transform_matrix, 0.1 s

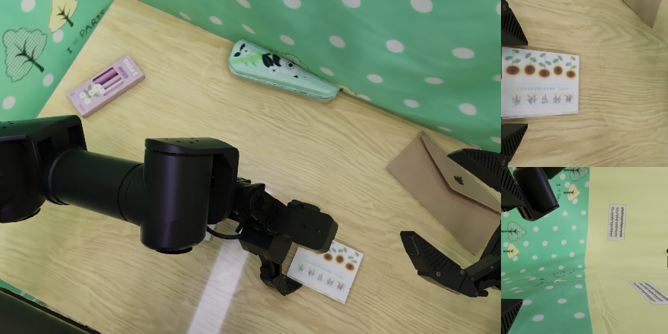R 349 -210 306, 22 96 17, 97 -22 0, 108. L 251 -152 23, -2 -53 -85, -100 3 1, 94. Camera 184 -72 765, 23 9 -97, 38 -93 0
right matrix: -0.036 0.975 0.220 0.349 -0.166 -0.223 0.960 -0.210 0.985 -0.002 0.170 0.306; gripper: 0.108
left matrix: -0.025 -0.999 -0.024 0.251 -0.846 0.034 -0.532 -0.152 0.533 0.007 -0.846 0.023; gripper: 0.094

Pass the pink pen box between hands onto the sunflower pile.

right matrix: -0.036 0.975 0.221 0.349 -0.166 -0.224 0.960 -0.210 0.985 -0.002 0.170 0.306
left matrix: 0.037 -0.999 0.009 0.261 -0.855 -0.036 -0.517 -0.126 0.517 0.012 -0.856 0.034; gripper: 0.088
